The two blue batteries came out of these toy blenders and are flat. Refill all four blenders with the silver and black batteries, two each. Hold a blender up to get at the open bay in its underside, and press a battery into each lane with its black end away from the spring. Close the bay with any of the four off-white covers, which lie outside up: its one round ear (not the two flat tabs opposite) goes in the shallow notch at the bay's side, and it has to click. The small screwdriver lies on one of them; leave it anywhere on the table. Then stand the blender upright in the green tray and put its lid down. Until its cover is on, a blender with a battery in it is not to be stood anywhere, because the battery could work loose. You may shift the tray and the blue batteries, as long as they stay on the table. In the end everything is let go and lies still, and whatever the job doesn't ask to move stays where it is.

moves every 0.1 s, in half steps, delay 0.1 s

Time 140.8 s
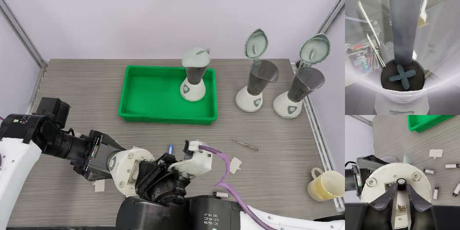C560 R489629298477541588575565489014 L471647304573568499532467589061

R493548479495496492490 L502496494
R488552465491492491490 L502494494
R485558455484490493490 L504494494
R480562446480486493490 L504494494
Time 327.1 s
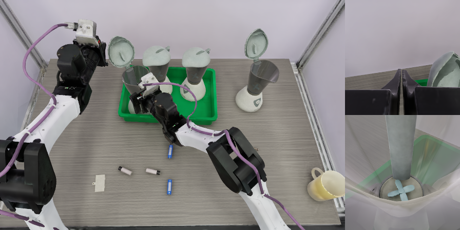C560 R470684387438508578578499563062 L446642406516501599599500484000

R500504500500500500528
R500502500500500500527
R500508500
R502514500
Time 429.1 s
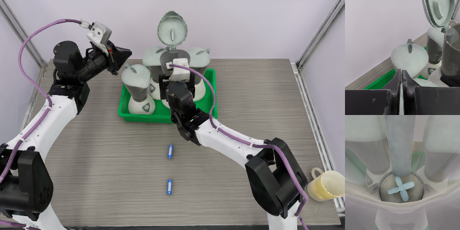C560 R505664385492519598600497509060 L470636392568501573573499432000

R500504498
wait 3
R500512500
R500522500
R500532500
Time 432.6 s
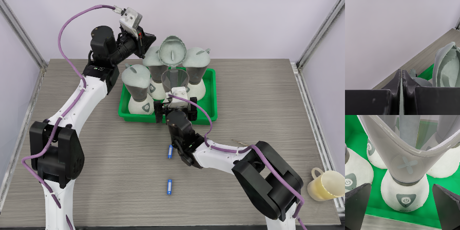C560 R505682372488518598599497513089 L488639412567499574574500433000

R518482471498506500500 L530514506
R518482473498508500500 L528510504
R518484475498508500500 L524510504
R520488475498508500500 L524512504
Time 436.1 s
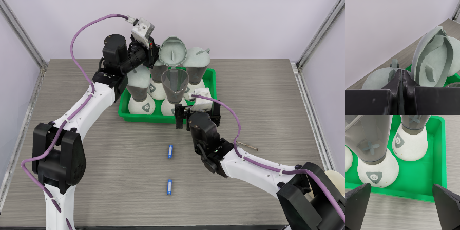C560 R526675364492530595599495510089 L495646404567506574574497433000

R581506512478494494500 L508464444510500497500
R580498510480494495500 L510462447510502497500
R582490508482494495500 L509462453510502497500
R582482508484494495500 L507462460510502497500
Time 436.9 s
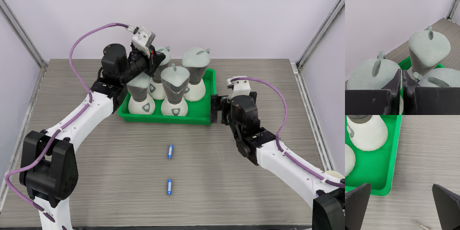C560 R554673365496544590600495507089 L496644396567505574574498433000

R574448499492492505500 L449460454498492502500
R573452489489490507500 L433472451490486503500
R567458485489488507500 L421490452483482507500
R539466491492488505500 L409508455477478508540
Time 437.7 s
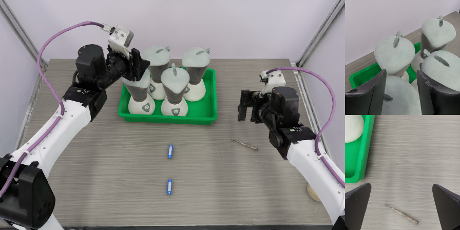C560 R570668362494552585600500507089 L478640386555516582584495445054

R495476512504494500500 L425544455475478510535
R497476512504496500500 L421542450475476510512
R499484510 L422542446477474510506
R500498504 L428542447477476510500
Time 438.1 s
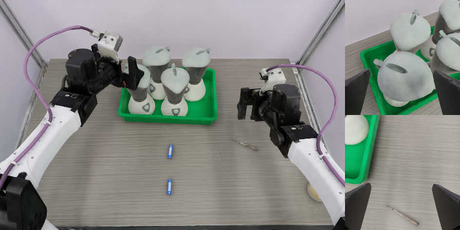C560 R569664363491549587599500510089 L468645380544528585589493456089

R500508500 L424546444479474511500
R502510500 L420548444479474511500
R502508500 L426552445481476511500
R502508500 L424554444481474511500
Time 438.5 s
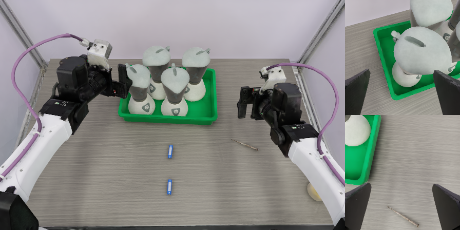C560 R569664363491550586599500511089 L457650374532538587594494468089

R502508500 L425554449485474511500
R502508500 L429554449485474511500
R502506500 L447540460489480507500
R502504500 L454534467493484508500
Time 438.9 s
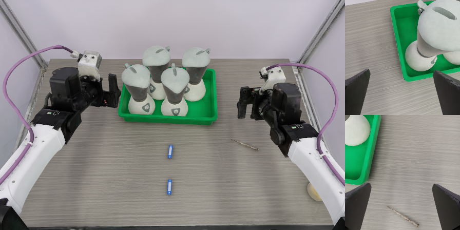C560 R569665363491550586599500511089 L448657368520545587598496479089

L462530471496486506500
L462532469496486506500
L464526473498486504500
L469518478500488504500
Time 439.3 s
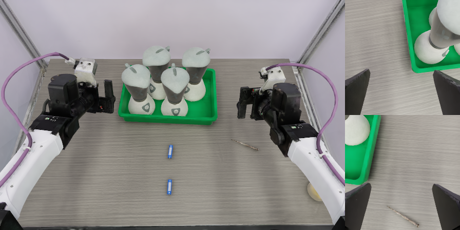C560 R569665363491550586599500511089 L444661365514549586599498485089

L473514482500490504500
L477510484502492502500
L477510484502492502500
L477512482502492502500
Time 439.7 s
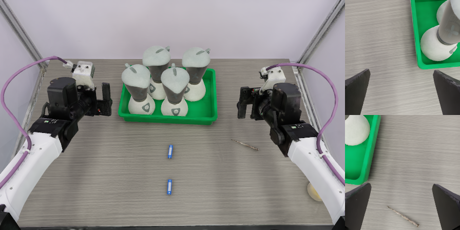C560 R569665363491550586599500511089 L441663364510550586599500488089

L479508484502492502500
L485504487504494500500
L489502489
L491500489
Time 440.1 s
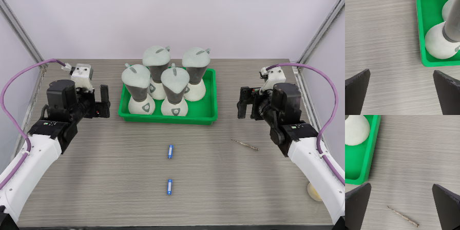C560 R569665363491550586599500511089 L439664363508551586600501490089

L491500491
L493498491
L493498491
L495498492
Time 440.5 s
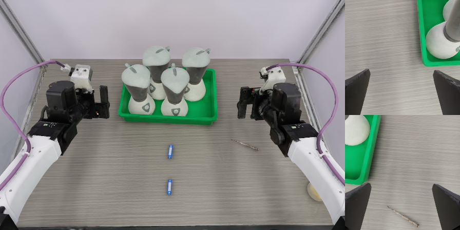C560 R569665363491550586599500511089 L439665362507550586600501491089

L496496498
hold
hold
L500504500
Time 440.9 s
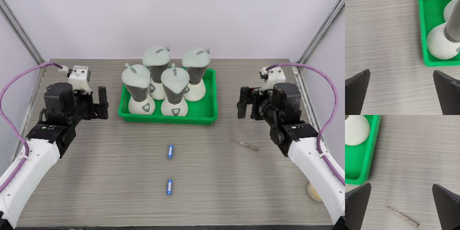C560 R569665363491550586599500511089 L438664362507548587600501492089

L500506498
L500506498
L500504498
hold
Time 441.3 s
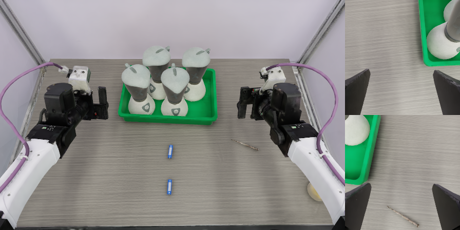C560 R569665363491550586599500511089 L438664362507549587600501492089

hold
hold
hold
hold
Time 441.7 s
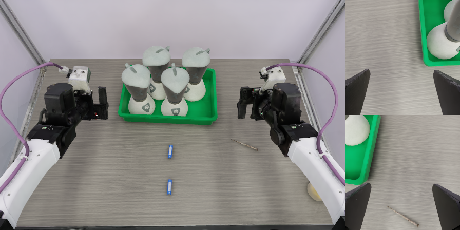C560 R569665363491550586599500511089 L438664362507549587600501492089

hold
hold
hold
hold
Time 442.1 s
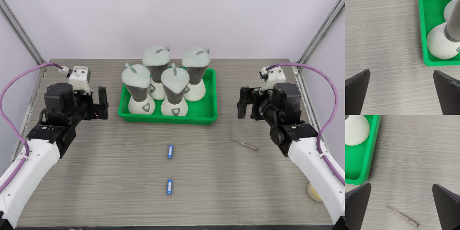C560 R569665363491550586599500511089 L438664362507549587600501492089

hold
hold
hold
hold
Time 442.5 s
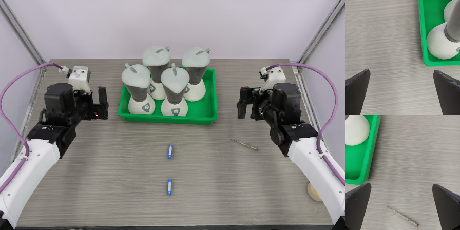C560 R569665363491550586599500511089 L438664362507549587600501492089

done
